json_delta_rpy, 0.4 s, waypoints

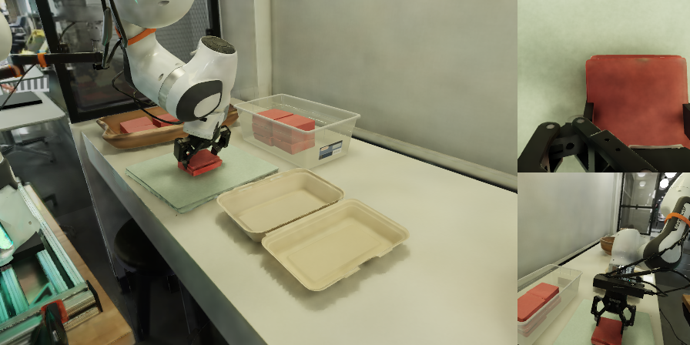R 451 52 28, 4 46 -89, 100 -9 0, 77. Camera 25 -689 409, 58 68 -45, 75 -66 -5

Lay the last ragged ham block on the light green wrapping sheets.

{"arm": {"position": {"x": 1.6, "y": 1.1, "z": 1.5}, "rotation": {"roll": 0.0, "pitch": -0.3, "yaw": 0.2}, "grip": 1.00}}
